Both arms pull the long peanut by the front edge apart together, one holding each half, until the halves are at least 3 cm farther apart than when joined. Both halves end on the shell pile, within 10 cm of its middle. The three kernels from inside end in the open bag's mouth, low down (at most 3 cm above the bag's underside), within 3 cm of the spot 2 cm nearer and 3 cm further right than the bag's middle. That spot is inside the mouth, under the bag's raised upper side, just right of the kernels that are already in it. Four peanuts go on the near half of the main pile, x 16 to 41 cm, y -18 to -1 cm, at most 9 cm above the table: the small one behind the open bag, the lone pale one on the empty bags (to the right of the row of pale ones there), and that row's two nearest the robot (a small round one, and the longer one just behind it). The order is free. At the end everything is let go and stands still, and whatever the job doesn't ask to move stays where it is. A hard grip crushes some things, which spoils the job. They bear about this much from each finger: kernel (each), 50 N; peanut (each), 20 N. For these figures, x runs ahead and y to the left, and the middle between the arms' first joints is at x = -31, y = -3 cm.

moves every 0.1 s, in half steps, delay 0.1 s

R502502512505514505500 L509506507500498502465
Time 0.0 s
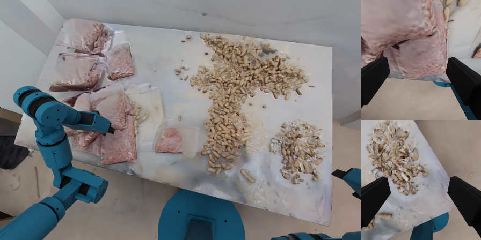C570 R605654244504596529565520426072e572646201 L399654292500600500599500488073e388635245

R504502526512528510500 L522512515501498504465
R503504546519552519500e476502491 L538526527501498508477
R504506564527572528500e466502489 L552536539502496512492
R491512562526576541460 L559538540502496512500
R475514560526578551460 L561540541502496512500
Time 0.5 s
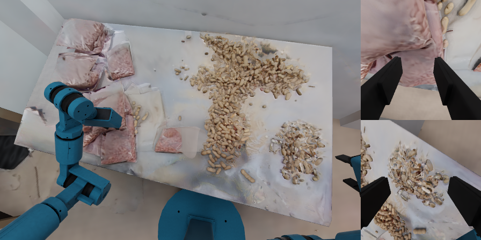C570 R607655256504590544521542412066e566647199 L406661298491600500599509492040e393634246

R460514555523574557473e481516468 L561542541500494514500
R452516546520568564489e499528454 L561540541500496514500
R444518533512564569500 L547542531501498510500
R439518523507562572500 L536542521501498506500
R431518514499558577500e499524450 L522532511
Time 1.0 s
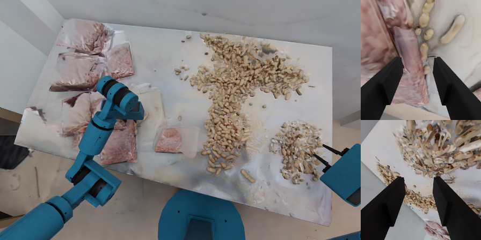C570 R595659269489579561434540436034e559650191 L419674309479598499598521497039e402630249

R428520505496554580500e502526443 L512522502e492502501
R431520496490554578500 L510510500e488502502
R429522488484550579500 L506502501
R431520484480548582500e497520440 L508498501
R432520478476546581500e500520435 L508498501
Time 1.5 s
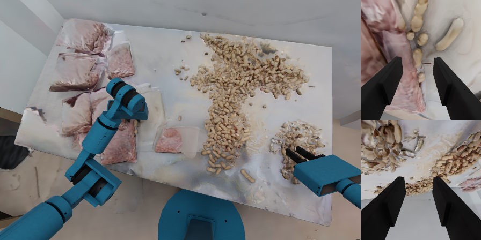C570 R574663270465567566407469482034e557655177 L421677310478598499598522497039e402630250

R439520473469544579500 L508500501
R441522468466542580500 L506500501
R447520470462542581500e498512436
R450522465459540579500e500510431
R456522464457538575500 Le488498504
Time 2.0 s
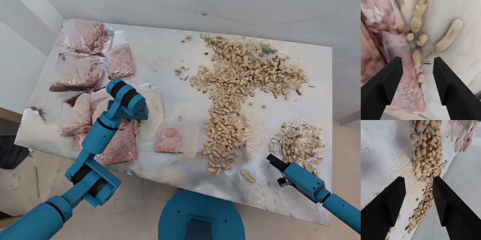C570 R558668263446552566460415535034e555658160 L421677310478598499598522497039e402630250

R460520464455538576500 Le488498504
R466518465453536576500e497502438
R470522462452534574500e501500437
R479520465452532568500
R483520466451530566500
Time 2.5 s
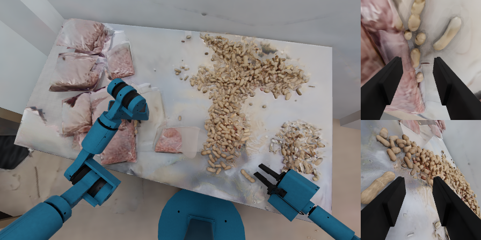C570 R548673253436538566537440571034e553659144 L421678309478598499598522497039e401629250

R486514472457530561500e499496450
R490516471458526559500e502496447
R492516477468518543500
R496510486480512525500
R499502494490506512500e507500481
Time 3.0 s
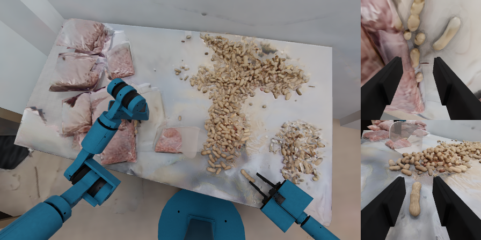C570 R544677247433530568571495571034e551657134 L421678309478598499598521497039e401629250

Re514502486
hold
hold
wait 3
R500510500 L498502500500502500495
R502520500 L496504501500504500495
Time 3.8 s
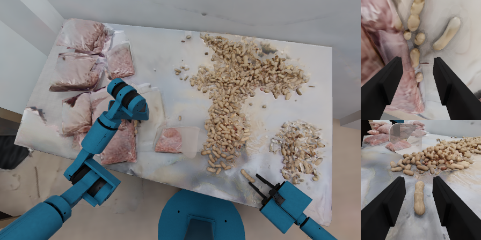C570 R544677246433530569572500570033e552658132 L421678309479598499598521497038e401629250

R502532500e535506475 L494508503500506500493
R502542498e544508469 L494512503500510500493
R501536494500500500495 L492520503500508500493
R502524498500500500495 L490526503500506500495
R500510500500500500493e537504480 L492526501
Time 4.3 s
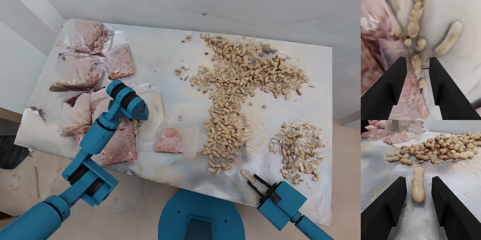C570 R544685246434529569572500569030e558658128 L420680311479598502597521491028e399630250

R500502500500500500493e549504474 L492528499
R497504496500498498493 L494520499500502500495
R502502498500500500493 L496512499500502500495
R500500500500500500493e526502488 L498506500500500500493
R500500500500500500495e526502488 L500502500500500500493
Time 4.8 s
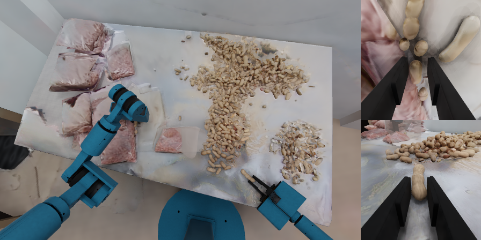C570 R544686246434529569572500569018e564659125 L419685311479598502597521490022e397632249

L500500500500500500493
L500500500500500500493
R498486500e538502484 L498500500500500500494
R500474500500500500507e546502481
R499468496 L502492500
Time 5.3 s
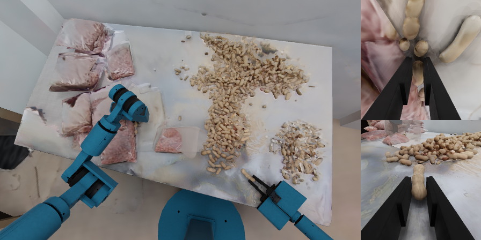C570 R544684246434529569572500569017e569659122 L419685311479598502597521490013e397632249

R500458498 L504484499
R500466500 L508470499
R498482500e537500490 L510458499
R498492500e545500487 L509464503
L506474501
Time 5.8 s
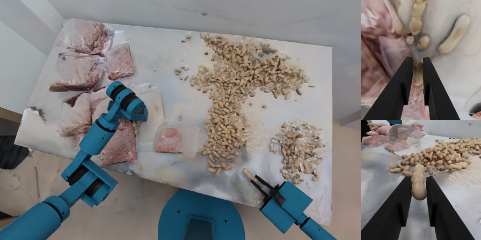C570 R545677246434529569572500569017e573659121 L419679310478598501597522490012e398630250

L502486500
hold
hold
hold
hold
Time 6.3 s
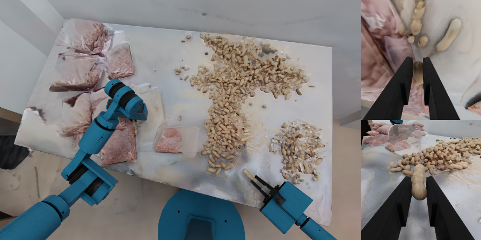C570 R544677246434529569572500569017e576659120 L420677310478598502597522490012e399629251

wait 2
R486494500505498505500 L523498503502506498500
R472488500510494513500 L543494504503512495500
R450480501520490523500 L580486508505524491500
R432472504529488532500 L613480511506532487500
R420474504527484532500e495508531 L629474511508536485500
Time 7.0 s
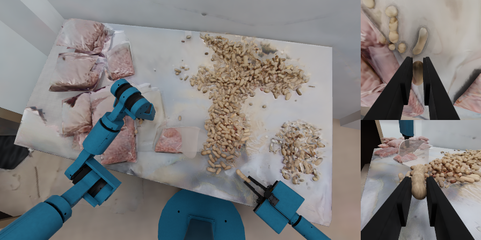C570 R535673246427511567568500574017e575660122 L433675312485599507596517478012e404628251

R416476505525482529500e491510546 L635474512510538484500
R408486504513480520500 L635476510510536484500
R402494507505480509500 L637478508508536485500e537462517
R402510509497484494500 L635486498508538485500e531466516
R402522511489488481500e502502524 L632492492510538486500
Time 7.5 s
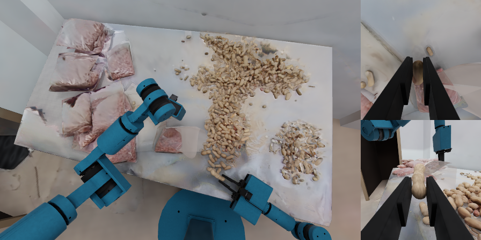C570 R511670247416489554554501584017e571661132 L471669315505598517584505446012e416621253

R408530508489494477500e506500515 L634500480508536485500
R420540506486498474500 L635508470508536485500
R438530507491498483500 L629510470508534487500e535478501
R452520505497498492500 L625512471506532487500e535470505
R472512502e514502512 L599518483505524493500
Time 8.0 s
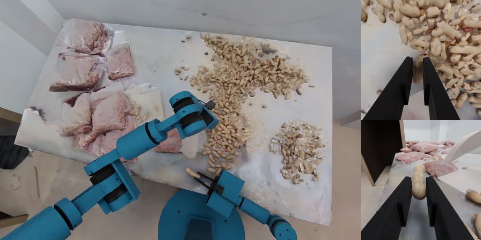C570 R490678249414510550550501586017e568661137 L508670309526595519561500421012e428616252

R488502500e534504509 L580520492503516495500
R496504499 L556520496501508496500
L534520499
L520510501500500500510
Re533504507 L506504501500500502510
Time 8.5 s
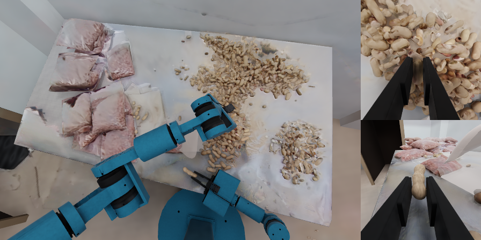C570 R487679249414511550550500586017e571662139 L524675308532593519552499415015e438609251

Re533504507
R502504498
hold
hold
hold
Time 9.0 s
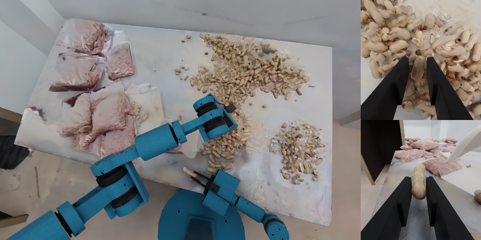C570 R487679250414511550550500586017e574662140 L525676308531593519552500415022e438607252

hold
hold
hold
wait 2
L493486497
L487474494
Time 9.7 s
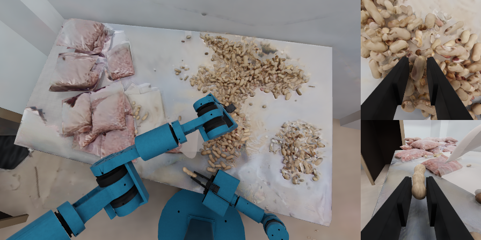C570 R487679249414511550550500586017e575662140 L525675307531593519552500415022e438607252

L472454486501514506500
L453438481500526514500
L438434475502544526500
L430440466501558534500
L427456444501556532500
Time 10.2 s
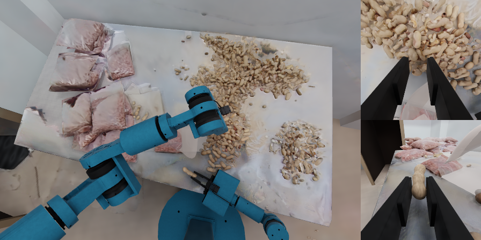C570 R487679249414511550550500586017e575662140 L513661301520597511527505404022e432604257

L426472426500552528500
L428490410500548526500e478542491
L428498400502544524500e485560480
L436506394499542522500
L434508395499540522500
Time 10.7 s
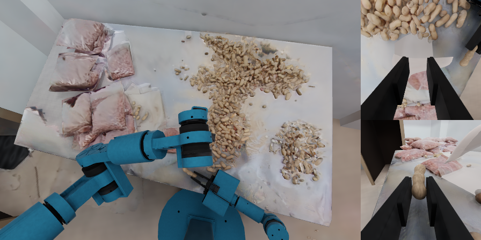C570 R487679249414511550550500586017e575662140 L493655278498600507478507403022e428608257

L447522403499536518511e504564461
L462536407498532516511e524588432
L480550422498520512500
L493558442499514506500
L498544470498508502500
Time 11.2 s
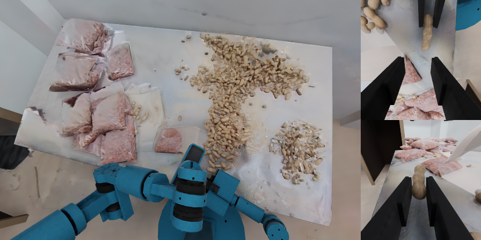C570 R487679249414511550550500586017e575662140 L481664256483598510452501413033e429625246

L500530486
L500514498
L500504498
hold
hold
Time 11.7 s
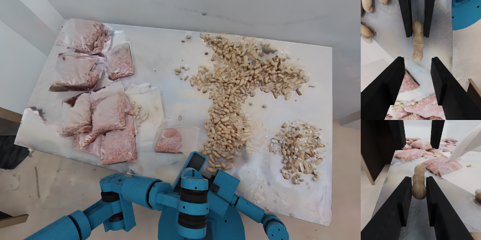C570 R487679249414511550550500586017e575662140 L481669253483598510449500414033e429632239

L498510502500506502500
L497518505500510500500
L493530505500512500500
Re523502507 L487542508500516500500
Re527502508 L491536505500510500500
L492528503
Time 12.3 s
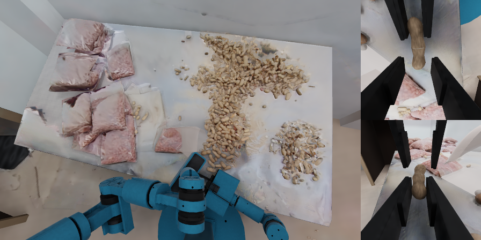C570 R487679250414511550550501586017e577662141 L479676254484598512440500420033e427636236

L496516501500500500495e502518475
L498506498500500500495e510516474
L501504496498500500493
Re519500505 L500502500498500500493
Re517500506 L500500500500500500493
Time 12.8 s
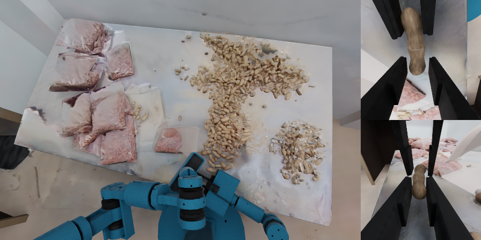C570 R487679249414511550550500586017e578662141 L479679255484598512440500420026e426639232

L500500500500500500493
R502500500 L498500502500500500493
L496500503500500500495
R506500497 L493500505
R509500493 L489500508e500510486
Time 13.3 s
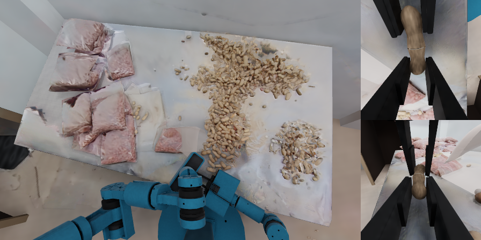C570 R487679249414511550550500586017e580662141 L478679255484598512440500420019e426639232

R513500492 L485500510e500512484
R515500490e523500494 L483502509
R515502492e523500494 L483500509
R513502492 L483500511
R509500495 L489500508
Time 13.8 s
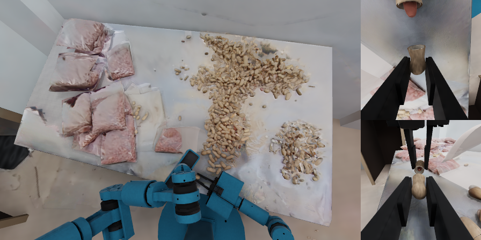C570 R491679248414511550550500586017e584662140 L475679257484598511440500420018e424641231

R505500495 L493500505e502506490
R504502497 L496500503e504506489
hold
hold
hold
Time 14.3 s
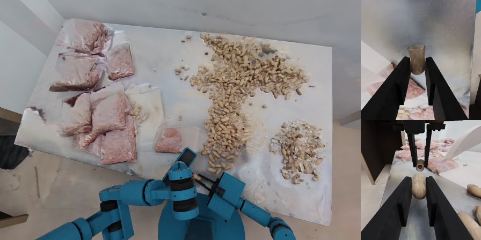C570 R492679247414511550550500586017e585662140 L473679259484598512440499420018e424642230

R506496513 L500500498499486496500
R510494527500498500500 L499500496499470490500
R516492554500496498500 L497500492495446481500
R521490576500496498500 L494498489492424475500
R517490588 L496500486492414475500
R510494596500498498500 L496500486494408475500e493526456
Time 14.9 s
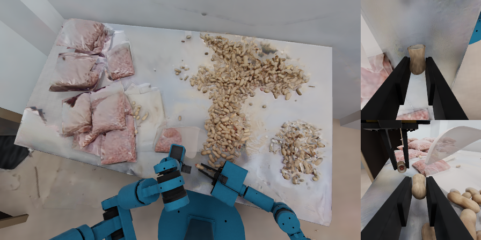C570 R495678259413512548548501588017e587662152 L472679257496600504486503401018e425647222

R498502583497498490500 L496500486498406484500e495520464
R488508571494500485500e482486569 L492500489499406494500
R477508550489500477500e481486560 L494502489499404496500
R470514531485498470500 L495504491500404498500e521506463
R477510520487492468500 L499506490500404498500e506504483
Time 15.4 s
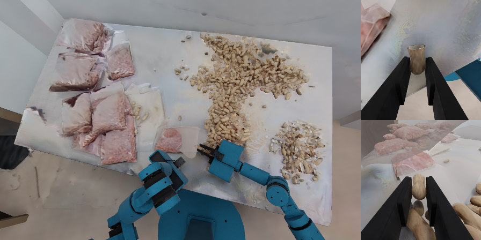C570 R493681278416529545548502588017e585659173 L471679254504600505572501431018e429651209

R482504513487488468500 L497506496500406500500
R491500509490490471500 L499508496498406500500
R495498507490490477500 L499510496498404500500e497500507
R497500505494492485500 L498514498496406499500e491500509
R498496502497494492500 L500518500493408497500
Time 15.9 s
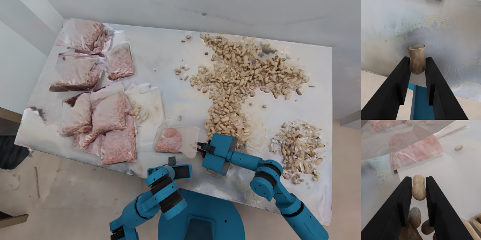C570 R490682280423554533539500592017e583653188 L470681252499600505598500519018e430651206

R499500494497490496500e518488524 L500520500493414497500
R500500490500488498500e524488523 L500522498493422497500e492502503
R507500491499490490500 L500522500496450499500e485506506
R507498491496490484500 L498522502498474500500
R503496495496494486500 L498516500500488500514
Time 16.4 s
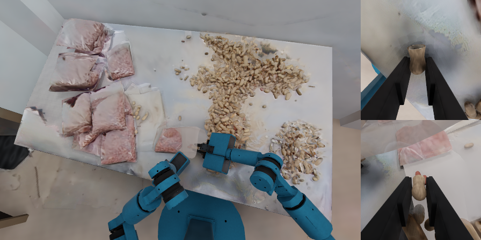C570 R490683277424561524530501595017e585649195 L470687252499600500565501576018e429652207

R504496501496498488500 L500510498500498500514e471506521
R502496502499498492500 L500504500500500500506e464504532
L495500505
hold
Le491500509
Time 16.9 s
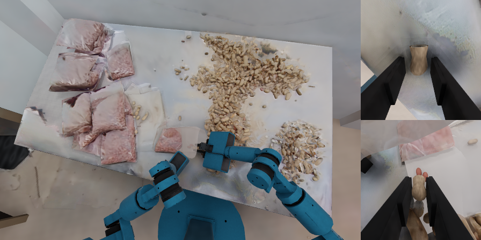C570 R491682277429567521528500596017e585647199 L470689252499600499562501578032e424653210

Le493500509
hold
hold
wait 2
R512496496 L500490500
R521490495 L500480500
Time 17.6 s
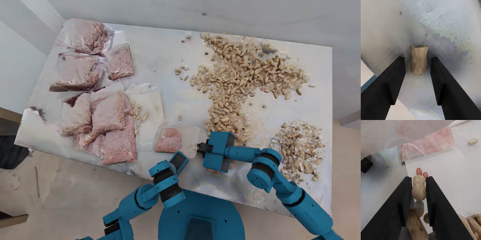C570 R491682277429567520528500596017e585647198 L470688252499600499562501578032e423652211

R543484490 L488460512e488488540
R562476483500502502500 L475444522e478482558
R586474481501504506500e546522459 L452442542500504500500
R602474481503504508500e549524448 L436442556500506500500
R614476481503504510500 L434456558502526500500
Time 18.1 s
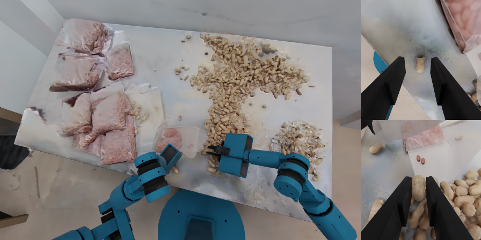C570 R507675273427565522529500596017e595650193 L462676258499600499564502577032e419648222

R623478482504504512500 L441470553502546500500e415472580
R628486493503504510500e560510453 L445486551500564500500e399466580
R632494504503506508500e547504463 L443498551502578502500
R626498517501506510500 L451500548502580502500
R629506525501504506500 L450500546500580502500
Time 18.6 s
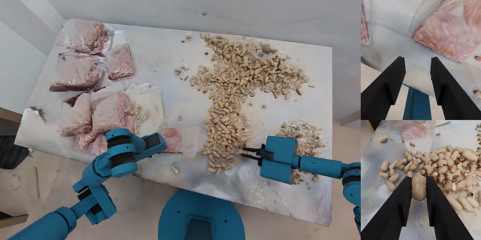C570 R540671271422556526532500595017e612652181 L448671272500600499596500529032e398640240

R629506527501504506500 L448500546500580502500
R629504527503504506500e535484507 L448500546502580502500
R621506522503504506500e526486510 L450500546500580500500
R610508520501504508500 L450502546500580500500
R589516511 L448500546502580502500e444460520
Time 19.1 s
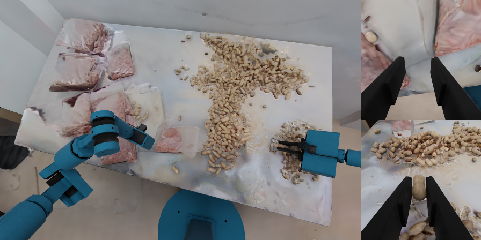C570 R573673277419551529534500594017e623647181 L435671284500600499587499450032e377628251

R569520504 L450500544500580502500e454464515
R550520499 L454502543500578500500
R538516496 L454502543500576500500
R522512497500500500514 L463512534500560502500
R510504499500500500514 L471522525502542502500
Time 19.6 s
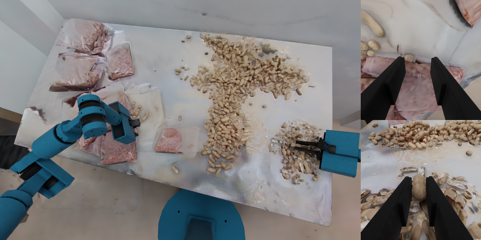C570 R588678277419550530535500594021e629644182 L424672295500600499528499404032e365618255

R504502499500500500506 L483524511500520500500e497514490
L492522503498504500500e510524486
L500512500
hold
hold
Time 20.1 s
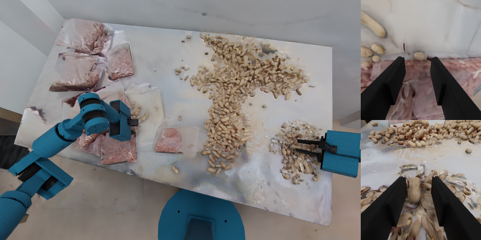C570 R589678277419550530535500594030e630644182 L420676298500600500513500401032e363619254

hold
R493488497 L500510498
R487474494 L502520498
R461466482502502502500 L502534498
R437462471503506504500 L500546498
R413478457503510506500 L500538498
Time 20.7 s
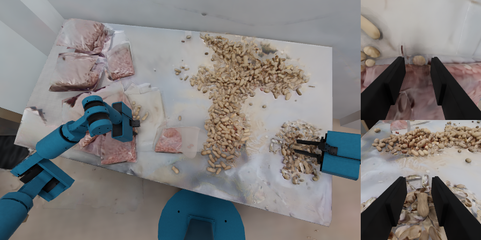C570 R583671275419549532537500593030e628646178 L420682298500600500514500401032e363621253

R393492447503512506500 L500528498e510522486
R384500441503512508500e413556416 L500514500500500500495e510518488
R380500441505512509500e394554415 L502506498500500500495
R378502441503514510500 L500502500500500500493
R378502440503514508500 L500500500500500500493
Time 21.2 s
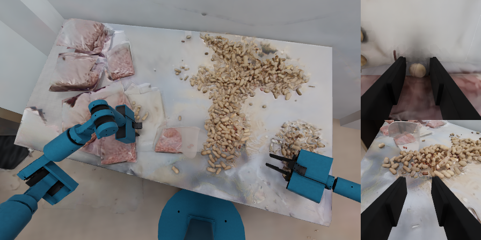C570 R554669261421542544548499588030e608659157 L420687298499600500513500401028e365625251

R374502440503512510500 L500500500500500500493
R374500444503512510500e359508410 L500500500500500500493
R374506458501510508500e357496426 L500500500500500500493
R367504474501510510500 L500500500500500500494
R366508486501508508500 L500490500
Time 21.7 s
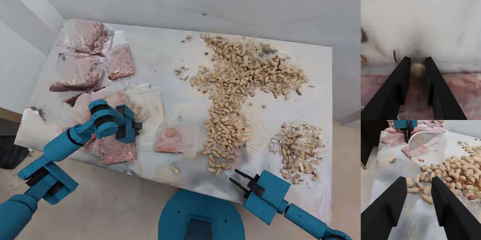C570 R521669249424535555559499581030e576661135 L420687298499600500513500401017e365625251

R361510493501506506500 L500480500
R366508496503508506500 L500466500
R366508496501508508500e419466474 L500454502
R379512502501506506500e465484493 L500464502
R387516505501504504500 L500476502
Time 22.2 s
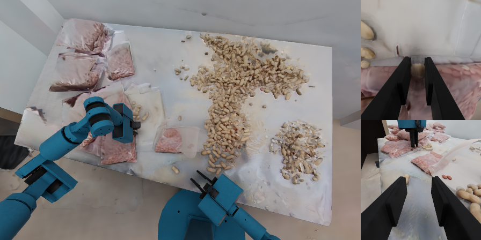C570 R486672249428530562565500576030e550654127 L421680297499600499513499401016e365623252

R418520516 L500490500
R439522527e509512545 Le506506497
R463518524e516512540
R478512515
R491506507
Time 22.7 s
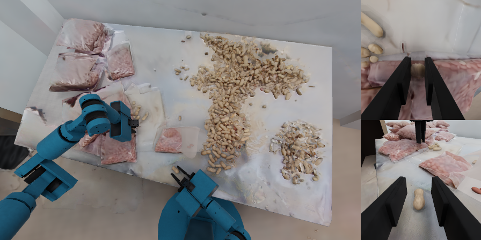C570 R469677254428529563566501575030e549655134 L420677298499600500514500401016e365622253

hold
hold
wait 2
R498510500 L521496507502498498500
R498520500 L541492514503494495500
R498530498500498500500e537514517 L577486525502490490500
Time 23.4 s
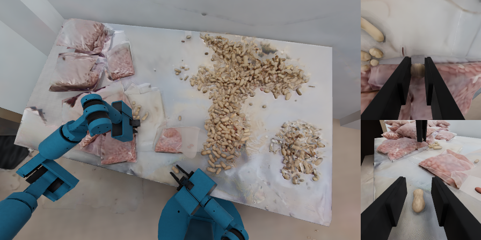C570 R468679255428529563567501575030e550655135 L423677298500600500515500401016e368622253

R500538498e546518523 L607482537504488485500
R502532498502498498495 L621478540506486483500
R500518500500498498495 L632476541506486483500
R500506500500500500493 L632476541506486483500
R500500500500500500493 L629476539506486483500
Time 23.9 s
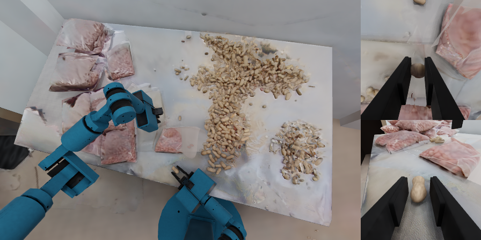C570 R468685255428529563566500575025e556658139 L453673309514599505527501404016e388620258

R500502498500500500493e511504506 L629482525506486485500
R500500500500500500494e513504506 L633486510506486485500e592498490
R500500500 L634496490506486485500e586506479
R500496500 L636504474506486483500
R500478500 L633506470504488485500
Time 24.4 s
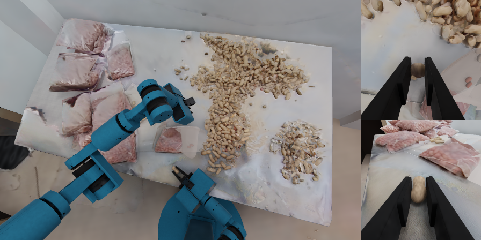C570 R468685254428529563565500576017e557658139 L489669313528595516542503409016e412618257

R500462500 L635506468504488485500
R500458500 L627508471504490487500
R500462500 L619512472504490487500e564484480
R500476500 L594520480503494491500e551478488
R500490502 L568528492502498498500
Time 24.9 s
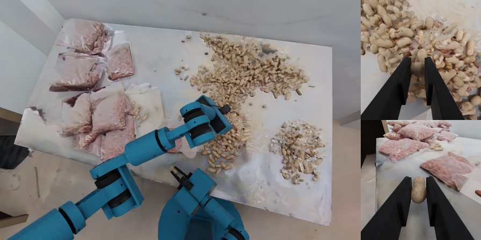C570 R468677254427529562565500576017e554657138 L523672306538590523552500414016e431617250

L546524497
L532522499
L518514501500500500510
L505502503502500500510
hold
